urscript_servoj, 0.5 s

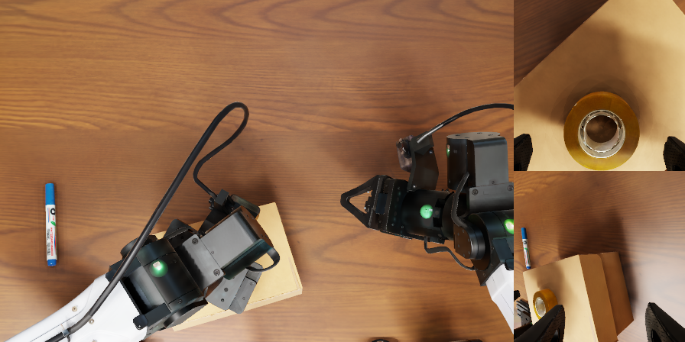R joints 6 61 45 -47 -36 23, 232 -127 182, 31 61 -73, 2 -77 -64, 47. L joints -56 66 49 -56 -8 -26, 160 70 145, 30 -15 -94, -48 -88 -1, 78. Camera 24 36 908, 33 -3 -94, 0 -100 3
servoj([0.1065, 1.0590, 0.7896, -0.8149, -0.6214, 0.3954]) # right
rq_move(125) # right
servoj([-0.9793, 1.1519, 0.8602, -0.9835, -0.1462, -0.4473]) # left
rq_move(40) # left

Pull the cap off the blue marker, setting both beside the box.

rq_move(123) # right
servoj([-0.2449, 1.0165, 0.8169, -1.0859, 0.0255, 0.0248]) # left
rq_move(89) # left
